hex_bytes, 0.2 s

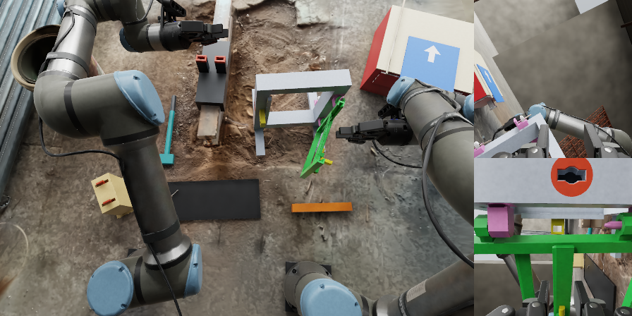R 277 679 267, -100 1 2, 1 100 1, 26. L -65 550 520, 95 -26 -15, -30 -87 -40, 36. Camera 831, -4 96 27, 100 4 0

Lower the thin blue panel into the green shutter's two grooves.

86785666F6048CE65EB6B800800800800800800965
